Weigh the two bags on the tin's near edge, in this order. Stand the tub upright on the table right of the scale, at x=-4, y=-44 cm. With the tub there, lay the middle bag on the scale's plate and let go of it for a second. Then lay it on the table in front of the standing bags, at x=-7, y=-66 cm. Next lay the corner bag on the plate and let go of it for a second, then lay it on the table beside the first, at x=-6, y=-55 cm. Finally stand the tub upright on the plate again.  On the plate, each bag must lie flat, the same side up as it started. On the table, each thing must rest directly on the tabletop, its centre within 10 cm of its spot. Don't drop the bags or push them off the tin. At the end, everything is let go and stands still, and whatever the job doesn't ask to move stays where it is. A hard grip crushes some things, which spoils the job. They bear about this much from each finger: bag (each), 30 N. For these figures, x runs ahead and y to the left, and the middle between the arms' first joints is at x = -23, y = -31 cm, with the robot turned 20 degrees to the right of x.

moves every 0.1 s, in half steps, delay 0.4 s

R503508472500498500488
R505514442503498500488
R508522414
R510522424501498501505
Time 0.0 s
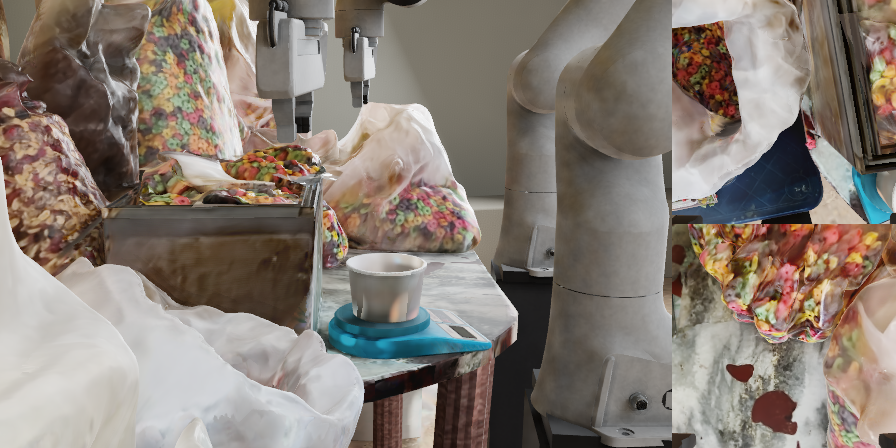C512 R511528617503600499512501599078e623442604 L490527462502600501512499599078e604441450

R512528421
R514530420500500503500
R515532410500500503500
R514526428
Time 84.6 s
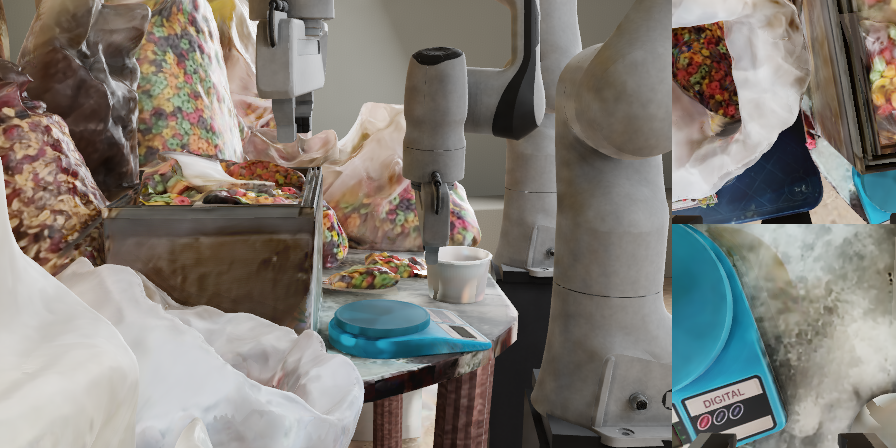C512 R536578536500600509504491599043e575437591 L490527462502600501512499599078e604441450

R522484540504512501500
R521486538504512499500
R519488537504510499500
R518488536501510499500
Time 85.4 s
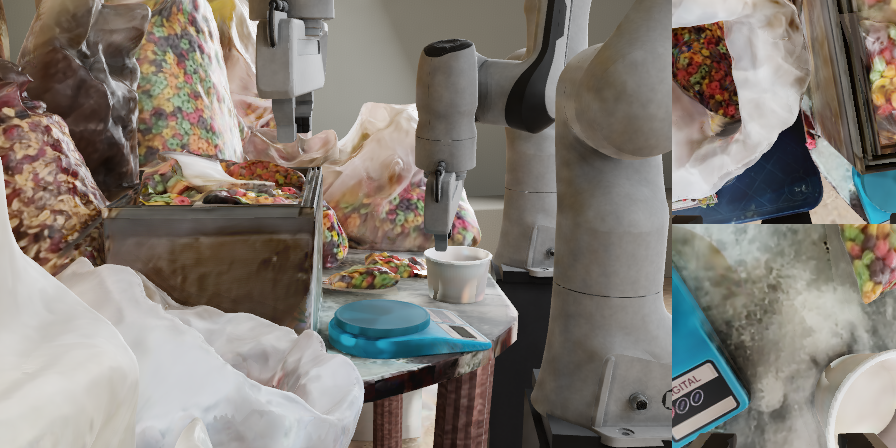C512 R541575544502599510523489597043e591436592 L490527462502600501512499599078e604441450

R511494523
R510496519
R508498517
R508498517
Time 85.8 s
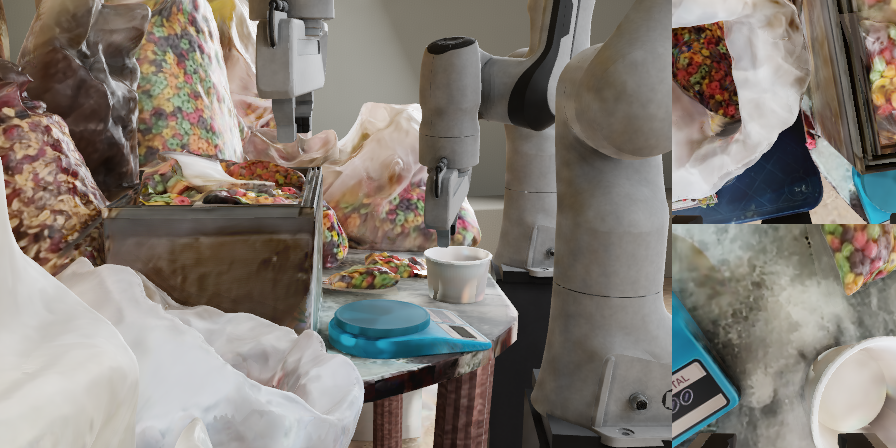C512 R543574546503599511528489595043e596436593 L490527462502600501512499599078e604441450

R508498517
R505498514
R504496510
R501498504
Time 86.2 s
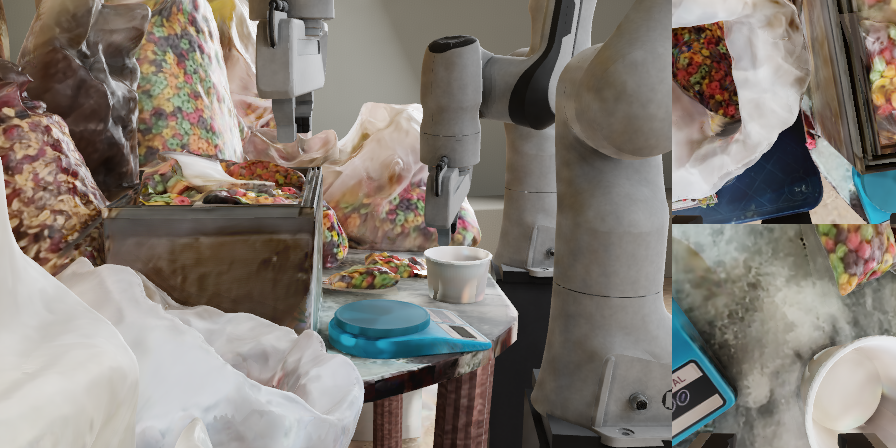C512 R543574547502599511528489595043e597436594 L490527462502600501512499599078e604441450

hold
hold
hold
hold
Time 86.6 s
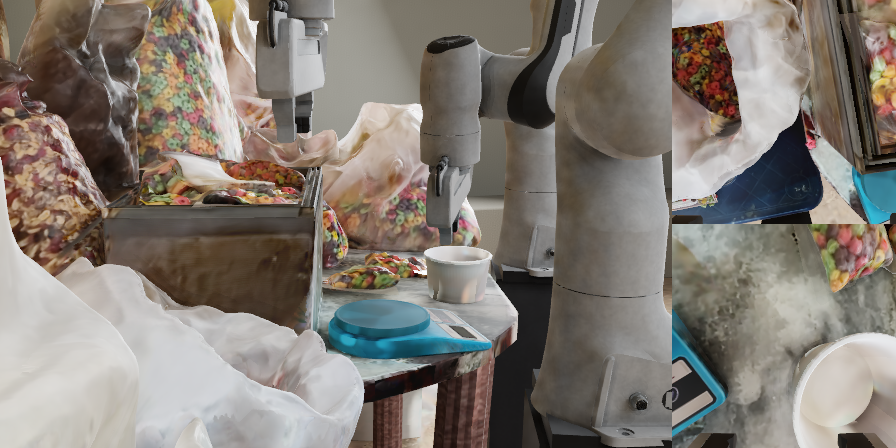C512 R544574549504599511528488595043e599436594 L490527462502600501512499599078e604441450

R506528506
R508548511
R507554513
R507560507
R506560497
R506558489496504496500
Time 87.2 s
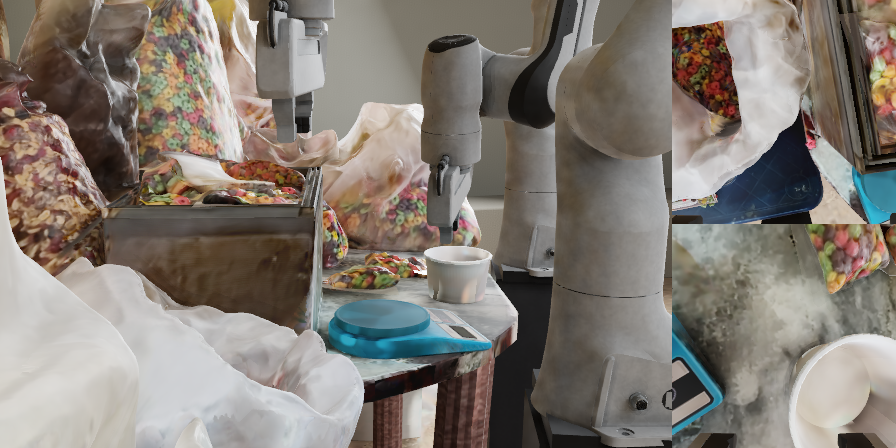C512 R544574549503599512528488595043e599436594 L490527462502600501512499599078e604441450

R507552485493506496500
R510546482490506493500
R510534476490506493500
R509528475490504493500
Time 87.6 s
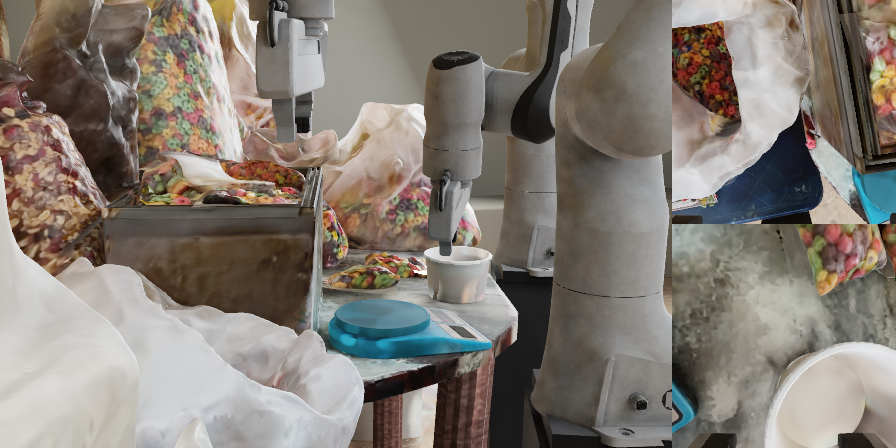C512 R544580553501599515526486595043e592436592 L490527462502600501512499599078e604441450

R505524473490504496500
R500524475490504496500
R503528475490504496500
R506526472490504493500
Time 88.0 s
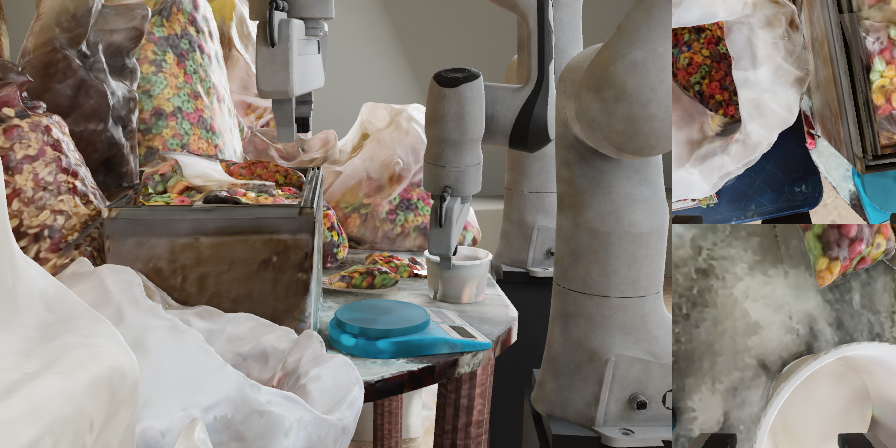C512 R545585555501599515527485595043e580436591 L490527462502600501512499599078e604441450

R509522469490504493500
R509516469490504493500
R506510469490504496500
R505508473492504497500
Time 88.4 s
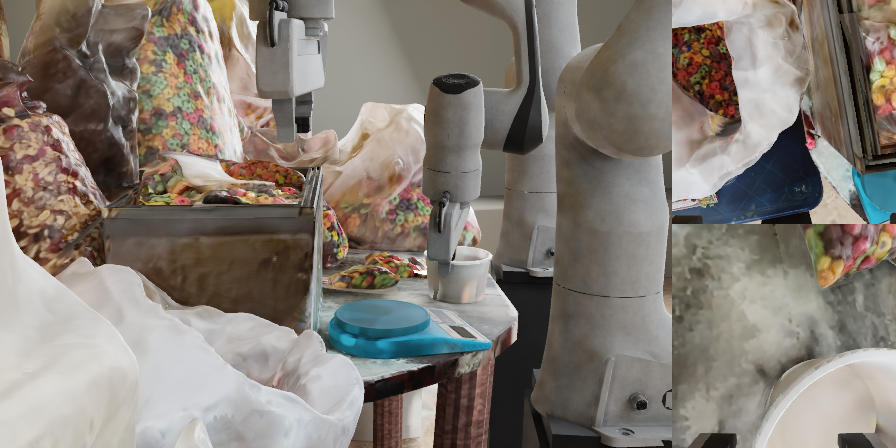C512 R545588556501599515527485595043e572437593 L490527462502600501512499599078e604441450

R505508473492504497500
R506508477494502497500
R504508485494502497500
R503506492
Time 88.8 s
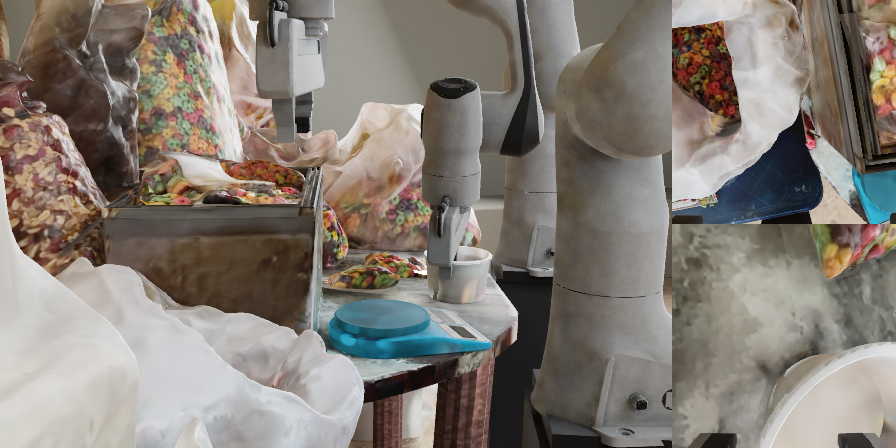C512 R545589555503599514527485595043e568438593 L490527462502600501512499599078e604441450

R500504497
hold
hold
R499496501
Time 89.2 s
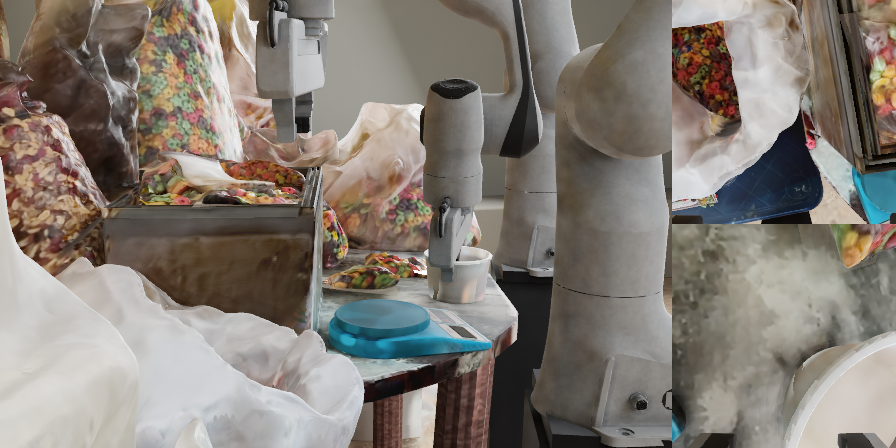C512 R546590552503599511528488595043e565439593 L490527462502600501512499599078e604441450

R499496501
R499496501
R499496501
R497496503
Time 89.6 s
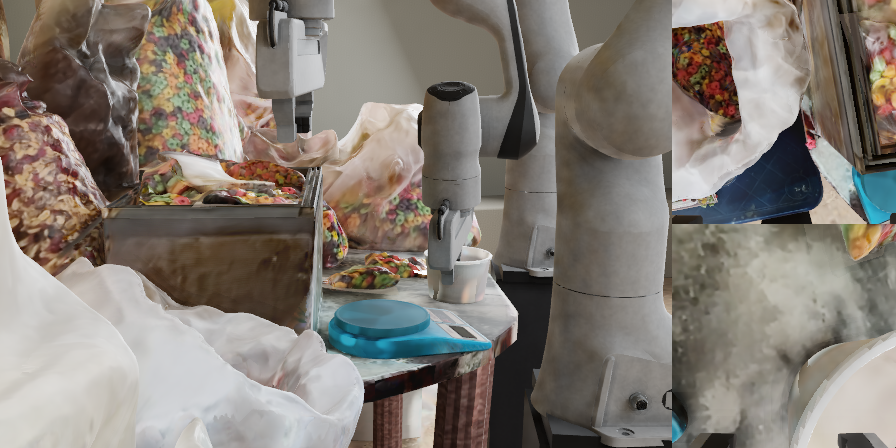C512 R546590552505599510529489595043e563440593 L490527462502600501512499599078e604441450

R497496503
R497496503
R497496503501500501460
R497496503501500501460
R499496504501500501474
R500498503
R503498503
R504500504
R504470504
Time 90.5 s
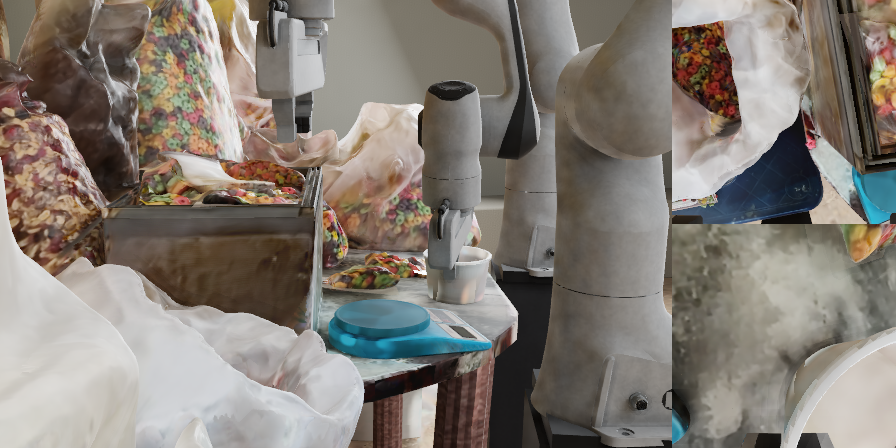C512 R546590551504599510528489595005e563440593 L490527462502600501512499599078e604441450

R503440506
R498410510e752472489
R494384517503494506496e793480511
R494396520503494509496e760488518
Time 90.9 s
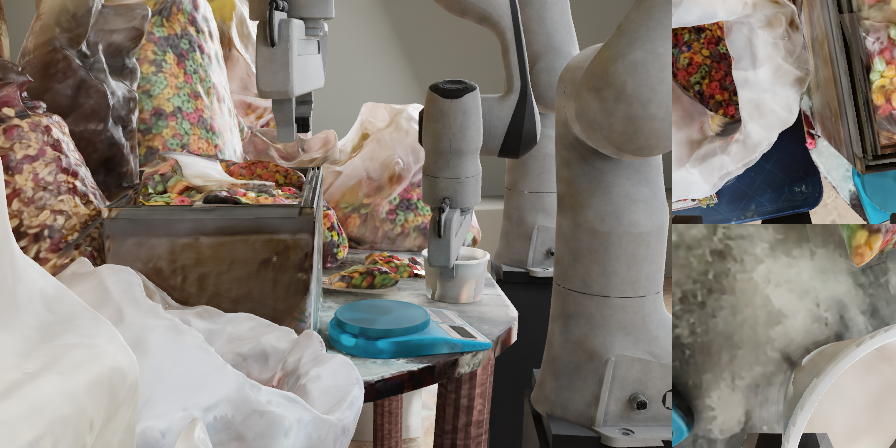C512 R545590551504599510529489595004e566439593 L490527462502600501512499599078e604441450

R500412511500492508496e716496524
R504434504497492508496e657502526
R503462506498492507496
R501488510
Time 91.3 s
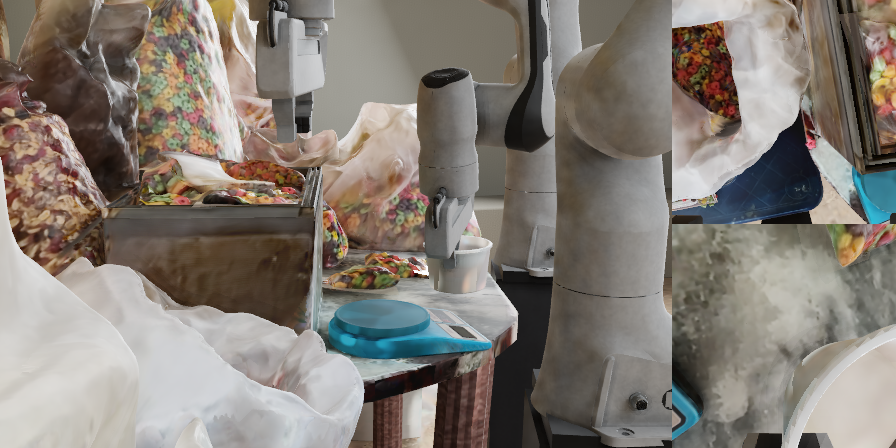C512 R545584551508599512531486594004e579437592 L490527462502600501512499599078e604441450

R504502507497498494496
R506508503497498491496
R504506499497498491496
R504506499497498491496
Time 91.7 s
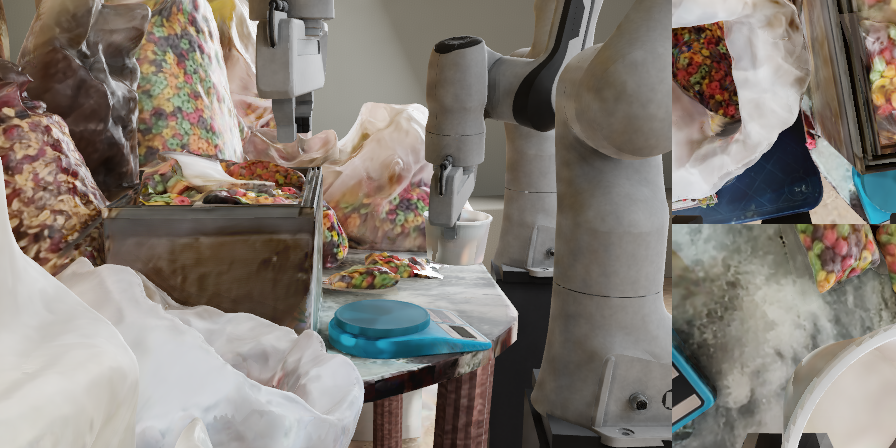C512 R545574551501599512530488595004e604437594 L490527462502600501512499599078e604441450

R504506496499498493496
R506506494
R504504493
R503502492
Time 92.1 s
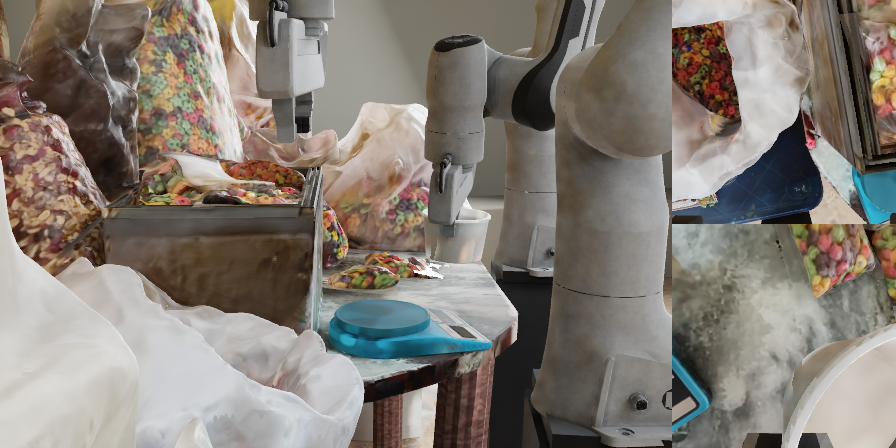C512 R545574552501599512529488595004e605437594 L490527462502600501512499599078e604441450

R500498492
R496496493
R496496496
hold
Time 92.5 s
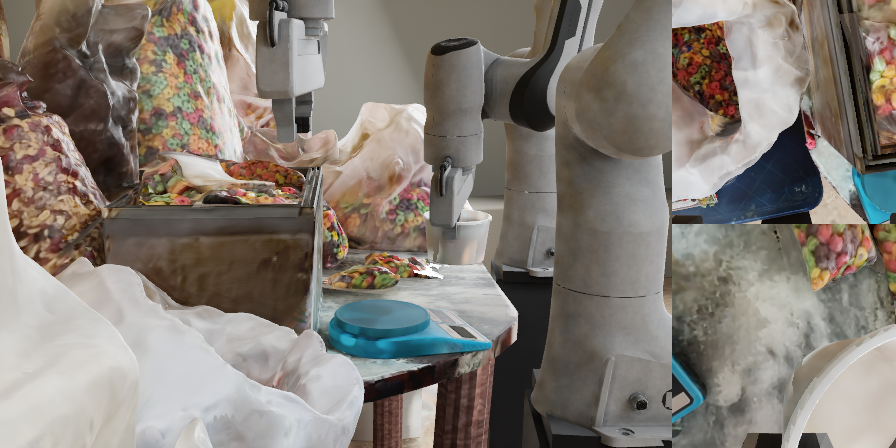C512 R546574553504599512528488595004e604437594 L490527462502600501512499599078e604441450

hold
hold
hold
R486500477500496500496
